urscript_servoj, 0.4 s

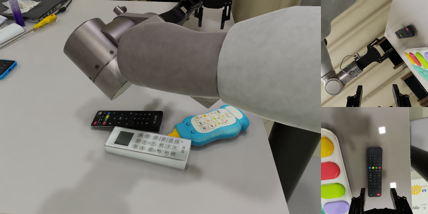R joints 125 30 -131 -125 -78 -58 -3, 260 -110 99, -1 2 -100, -98 18 1, 49. L joints -66 55 83 -84 101 -43 75, 333 87 192, -35 -92 -20, 57 -4 -82, 58. Camera 339 627 417, 6 -77 -64, -100 -8 1
servoj([2.1733, 0.5206, -2.2791, -2.1844, -1.3606, -1.0187, -0.0593]) # right
rq_move(76) # right
servoj([-1.1534, 0.9594, 1.4406, -1.4588, 1.7637, -0.7507, 1.3177]) # left
rq_move(44) # left

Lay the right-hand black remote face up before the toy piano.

servoj([2.2181, 0.5079, -2.2933, -2.1880, -1.3536, -1.0096, -0.0747]) # right
rq_move(74) # right
rq_move(43) # left
